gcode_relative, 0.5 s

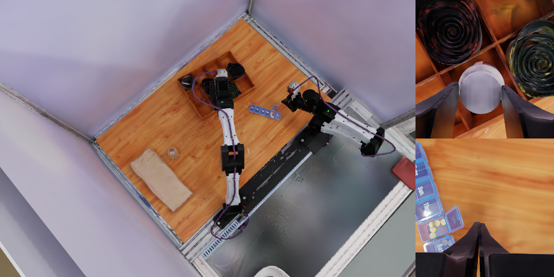R 212 -271 93, 84 12 -53, 14 -99 1, 0. L 470 -51 109, 56 -42 -71, -61 -79 -1, 38. Camera 90 399 1467, 17 -17 -97, -68 -73 1

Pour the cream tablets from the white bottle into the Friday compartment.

T2 G91 G1 X-4.5 Y3.5 Z-11.3 A0.7 B1.3 C0.0 S25.9
